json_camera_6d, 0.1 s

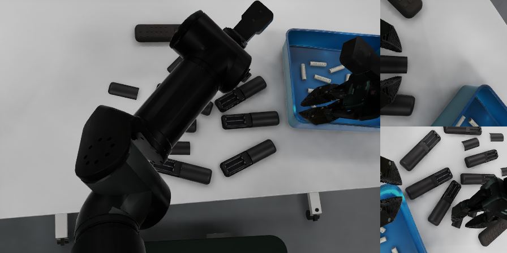R 248 -38 868, -57 15 81, 35 -85 40, 19. L 106 -148 980, 23 -6 97, 71 69 -12, 42. Camera 872, 14 -32 -94
{"right": {"position": [0.248, -0.038, 0.868], "rotation": [-0.742, -0.512, -0.434, 0.349, -0.847, 0.402], "gripper": 0.019}, "left": {"position": [0.106, -0.148, 0.980], "rotation": [0.664, -0.719, -0.205, 0.711, 0.692, -0.125], "gripper": 0.042}}

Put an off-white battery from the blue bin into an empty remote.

{"right": {"position": [0.272, -0.056, 0.893], "rotation": [-0.647, -0.698, -0.309, 0.585, -0.713, 0.386], "gripper": 0.021}, "left": {"position": [0.107, -0.146, 0.982], "rotation": [0.663, -0.719, -0.207, 0.710, 0.692, -0.130], "gripper": 0.044}}
